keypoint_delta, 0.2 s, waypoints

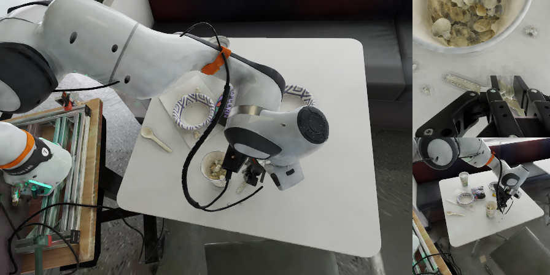R 5 704 251, -34 93 12, 34 0 94, 24. Camera 733, -15 88 46, 99 17 0

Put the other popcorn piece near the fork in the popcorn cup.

R496430496507502503503502495
